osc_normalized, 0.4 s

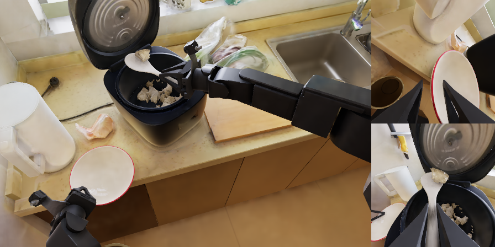R 633 -15 237, 57 80 -17, 79 -59 -17, 16. L 428 286 54, 78 0 -63, 43 -74 53, 41. Camera 113 71 773, 54 -15 -83, -27 -96 0

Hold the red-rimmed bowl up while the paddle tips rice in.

[-0.006, 0.006, 0.044, -0.131, -0.050, -0.018, 1.00, 0.000, 0.000, 0.000, 0.000, 0.000, 0.000, 1.00]
